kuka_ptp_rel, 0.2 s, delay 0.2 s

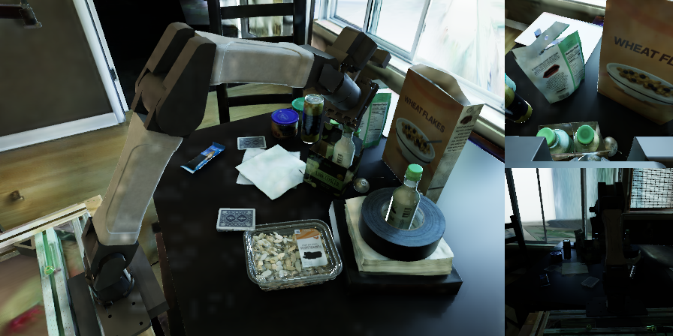R joints 0 125 107 -23 -9 -7, 575 23 200, 74 17 -65, 21 -98 -1, 23. Camera 56 -397 634, 39 64 -66, 84 -54 -2

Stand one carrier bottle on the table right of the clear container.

PTP_REL {A1 -0.19, A2 2.97, A3 11.72, A4 -8.69, A5 0.08, A6 0.02}
GRIP(0.2)
